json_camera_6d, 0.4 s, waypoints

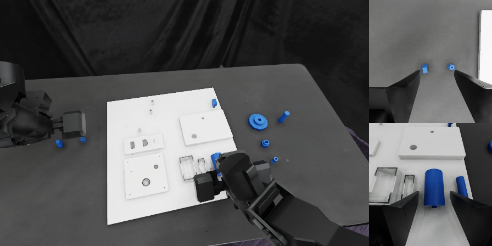R 103 128 524, -18 -17 97, 97 -17 15, 51. L -343 32 518, -10 24 97, 98 -15 14, 56. Camera 537, 4 -53 -85
{"right": {"position": [0.103, 0.128, 0.524], "rotation": [-0.137, -0.972, -0.193, 0.974, -0.168, 0.154], "gripper": 0.051}, "left": {"position": [-0.343, 0.032, 0.518], "rotation": [-0.174, -0.960, 0.220, 0.980, -0.146, 0.136], "gripper": 0.056}}

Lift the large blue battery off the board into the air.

{"right": {"position": [0.103, 0.129, 0.526], "rotation": [-0.137, -0.972, -0.193, 0.974, -0.167, 0.151], "gripper": 0.024}, "left": {"position": [-0.343, 0.032, 0.518], "rotation": [-0.174, -0.960, 0.220, 0.980, -0.147, 0.136], "gripper": 0.055}}
